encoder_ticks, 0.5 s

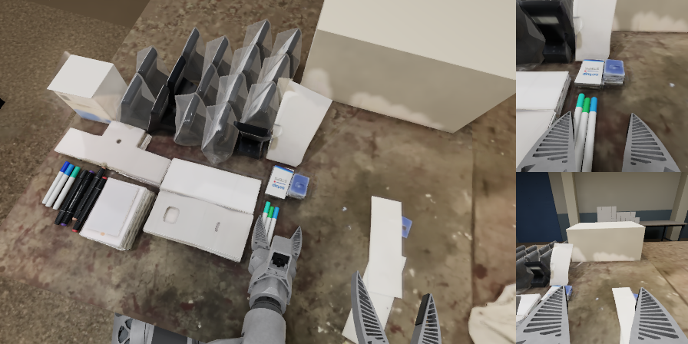R joints -145 -6 38 -160 47 -20 -15, 329 -458 224, 87 -32 -37, -36 -93 -5, 119. L joints 55 -21 58 -73 -36 38 56, 480 -299 16, 70 -25 -68, -34 -94 -1, 96. Camera 386 -205 710, 34 -7 -94, -8 -100 5
400,1978,2485,225,2579,1822,1874,119,2673,1808,2707,1217,1637,2480,2680,96

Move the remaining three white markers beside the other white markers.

400,1978,2485,225,2579,1822,1874,119,2682,1803,2699,1214,1657,2483,2673,55
